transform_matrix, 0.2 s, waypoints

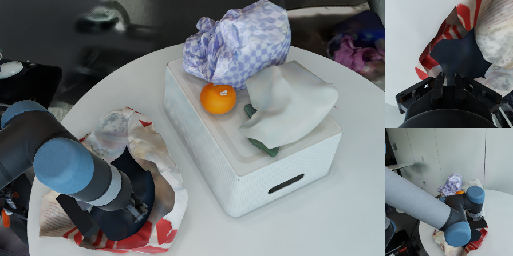R 535 -81 95, 21 28 -94, -80 60 0, 23. Camera 726 -424 888, -12 57 -82, 98 21 0
matrix: -0.563 -0.800 0.206 0.535 -0.749 0.600 0.281 -0.081 -0.348 0.004 -0.937 0.095; gripper: 0.023

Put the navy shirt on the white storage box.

matrix: -0.562 -0.801 0.205 0.535 -0.751 0.598 0.280 -0.081 -0.347 0.004 -0.938 0.109; gripper: 0.000
